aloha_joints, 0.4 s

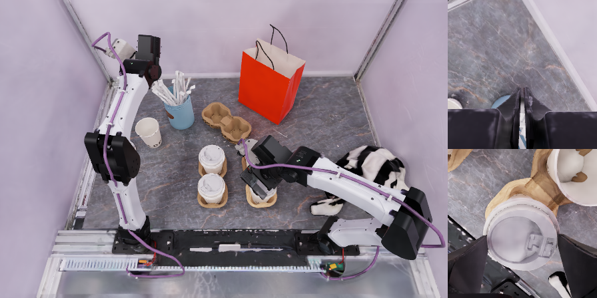R joints 51 72 57 -48 1 1, 170 -94 133, 30 35 -89, 76 -64 0, 81. L joints -8 114 117 -49 -38 -56, 520 310 256, 64 53 -57, 76 -55 34, 4. Camera -172 4 953, 49 3 -87, 1 -100 -3
[-0.147, 1.989, 2.038, -0.847, -0.666, -0.982, 0.05, 0.885, 1.253, 0.999, -0.842, 0.017, 0.023, 0.94]

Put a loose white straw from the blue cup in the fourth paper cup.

[-0.127, 1.923, 1.942, -0.720, -0.602, -0.875, 0.01, 0.878, 1.258, 1.128, -0.968, 0.009, 0.015, 0.94]
